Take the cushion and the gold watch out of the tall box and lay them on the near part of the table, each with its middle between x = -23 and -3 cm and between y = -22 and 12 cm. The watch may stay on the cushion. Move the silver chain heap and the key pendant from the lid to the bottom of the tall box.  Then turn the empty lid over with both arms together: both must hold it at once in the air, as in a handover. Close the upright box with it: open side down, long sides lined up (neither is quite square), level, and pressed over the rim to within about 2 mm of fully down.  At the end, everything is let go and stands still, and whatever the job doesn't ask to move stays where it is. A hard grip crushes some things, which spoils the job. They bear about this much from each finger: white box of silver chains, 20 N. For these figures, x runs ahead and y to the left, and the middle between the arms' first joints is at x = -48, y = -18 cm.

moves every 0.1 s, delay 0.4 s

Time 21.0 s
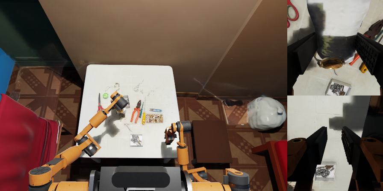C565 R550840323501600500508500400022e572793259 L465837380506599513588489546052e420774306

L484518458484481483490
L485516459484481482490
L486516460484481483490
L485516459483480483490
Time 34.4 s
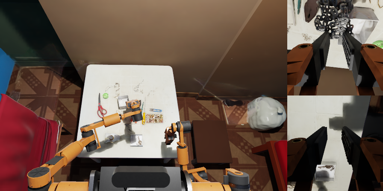C565 R550840323501600500508500400022e572793259 L485842398488587547403500474019e431762317

hold
hold
hold
hold
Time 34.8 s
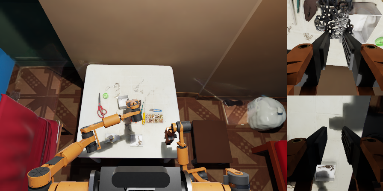C565 R550840323501600500508500400022e572793259 L485842400488587549403499477019e431763316

L495500503
L491500506
L481502513
L474502519e491509494
L470502521e492511492
L471505519
L477507516
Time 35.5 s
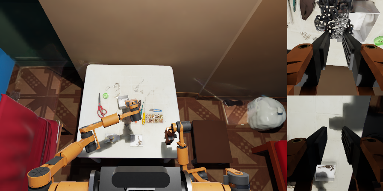C565 R550840323501600500508500400022e572793259 L483843401488587548403499477019e429763316

L482509513
L491514507e505506494
L497519502e510508491
L501523498
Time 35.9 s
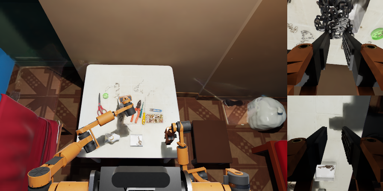C565 R550840323501600500508500400022e572793259 L470844410488586549403500477019e426765315

L500523500
L501522500
L501521500
L501517500
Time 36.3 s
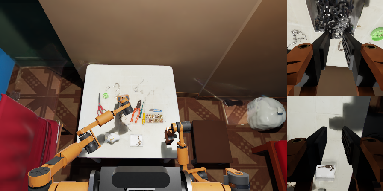C565 R550840323501600500508500400022e572793259 L468851412489586549403500478019e427766314

L501514500500501500489
L501509500500501500495
L500505500500500500495
L500500500
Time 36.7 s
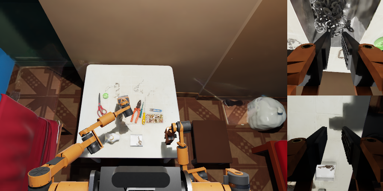C565 R550840323501600500508500400022e572793259 L468859412489587549403500478011e430766314

L500500500
hold
hold
hold
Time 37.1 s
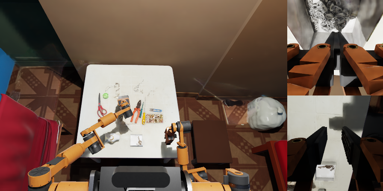C565 R550840323501600500508500400022e572793259 L468863412489587549402499478000e432765314

hold
L501500500500500500514
L501500499500500500511
L501500498500500500528
L502500498500500500520
L503502497500501500531
L503504496500501500520
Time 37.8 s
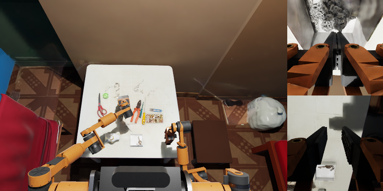C565 R550840323501600500508500400022e572793259 L468863412489587549402500478009e432766314

L503504496500501500524
L503503497500501500514
L502502499500501500522
L500501500500500500516
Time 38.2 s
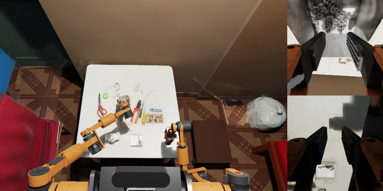C565 R550840323501600500508500400022e572793259 L469864411489587549402499479043e432766313

L500500500500500500511
L500500500500500500509
L500500500500500500509
L500500499500500500509
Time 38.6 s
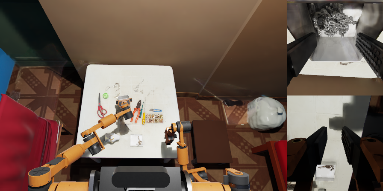C565 R550840323501600500508500400022e572793259 L470864410490587549402500479061e432767313

L500500500500500500509
L500501500500500500509
L500500500500500500509
L500500500500500500509
L500500500500500500509
L500500500500500500509
L501500499500498500508
L501500498500497500508
L504499497500495500507
L504500495500492500507
L506500494500491500506
L506499495500491500506
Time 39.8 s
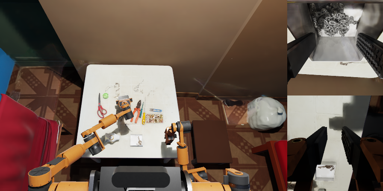C565 R550840323501600500508500400023e572793259 L470864410489586549403500478061e434766313

L507499495500492500506
L507499495500492500506
L505499496500494500506
L504499497500496500506
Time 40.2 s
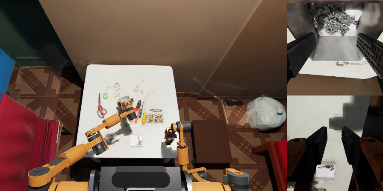C565 R550840323501600500508500400023e572793259 L472864408483586548406500467061e439763313

L502500499500498500506
L501500500499500500506
L500500500500500500506
L500499500500500500506e499503498
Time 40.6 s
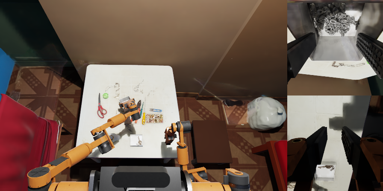C565 R550840323501600500508500400023e572793259 L474864406478586545410500457061e447758314

L499500500500500500506
L500500500500500500506
L500500500500500500480
L500500500500500500480
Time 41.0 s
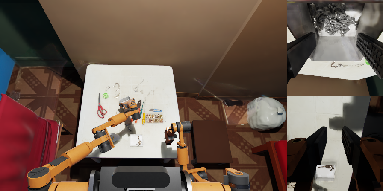C565 R550840323501600500508500400023e572793259 L473864406478587545410500456061e449756315

L500500500500500500484
hold
hold
hold
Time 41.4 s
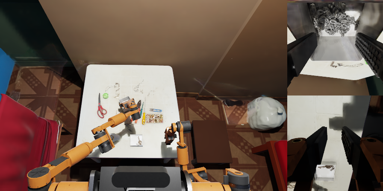C565 R550840323501600500508500400023e572793259 L473864406478587545410500456041e449757315

hold
hold
hold
L500495499
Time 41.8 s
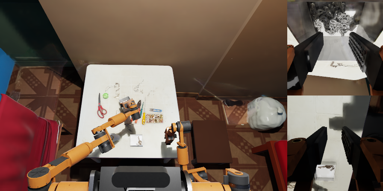C565 R550840323501600500508500400023e572793259 L473864406478587545410500456040e448757314

L501490499
L501481497
L501472496
L501473491499494498500
L503476487498489496500
L508484478496478491500
L510492471495468488500
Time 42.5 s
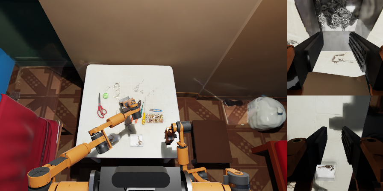C565 R550840323501600500508500400023e572793259 L474855405478586545410500456040e443761313

L513495467494464487496
L513495466494463486500
L514496466494463486494e499498502
L513497466494463486500e494503500
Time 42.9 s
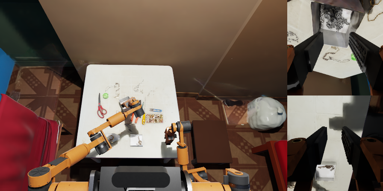C565 R550840323501600500508500400023e572793259 L477849396476591533429507430040e443762313

L512496467494464486495
L513496467494463485500
L513499464496462487500
L513501463499463489500e484531475
